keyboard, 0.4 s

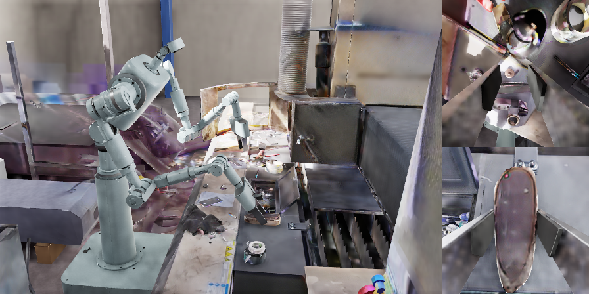R 175 840 1442, 57 82 -4, -7 0 -100, 55. L 126 760 2074, 19 98 9, 44 0 -90, 40. Camera 844, 0 34 94, 100 0 0

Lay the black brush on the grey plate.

R> f2 z16 L> x1
